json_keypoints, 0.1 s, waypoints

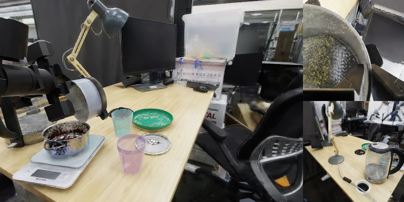R 382 18 207, 94 26 -24, 11 43 89, 4. Camera 76 -378 316, 86 39 -33, 43 -90 3
{"arm": {"points": [269.4, -12.6, 235.8, 380.5, 13.1, 196.8, 383.1, 23.3, 217.8]}}

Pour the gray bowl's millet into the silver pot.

{"arm": {"points": [249.7, -1.1, 221.0, 363.3, 26.9, 192.7, 362.7, 38.8, 208.8]}}
